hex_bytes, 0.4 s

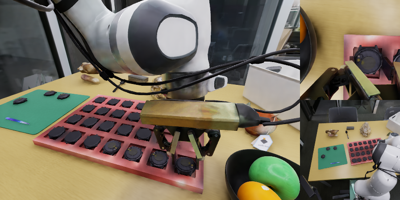R 79 294 242, 7 99 -15, -95 12 30, 46. Camera 330, -1 47 88, 100 2 0

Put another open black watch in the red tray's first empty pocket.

7D68478087A47B77F4ED9
